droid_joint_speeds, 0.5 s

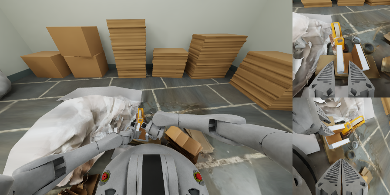R joints -1 -25 -86 -100 88 -71 -63, 453 -39 260, 45 -7 -89, 78 -45 43, 0. L joints 34 40 59 -94 -66 23 36, 514 115 180, 60 -14 -78, -20 -98 1, 55. Base. Camera 44 25 976, 78 0 -63, 0 -100 0

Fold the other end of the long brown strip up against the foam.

[0.00, 0.00, 0.00, 0.00, 0.00, 0.00, 0.00, 1.00, 0.01, 0.24, -0.28, -0.50, -0.44, 0.45, 0.30, 0.53, 0.000, 0.000, 0.000]
